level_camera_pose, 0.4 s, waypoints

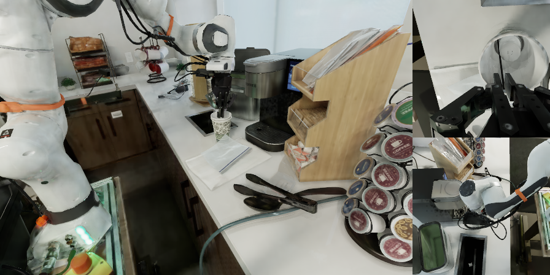R 26 328 757, -12 98 -18, 92 17 35, 12. Camera 762, -5 49 87, 100 10 0
R507582439488598482592517535012

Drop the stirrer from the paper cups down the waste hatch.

R506588440486598486592518534012
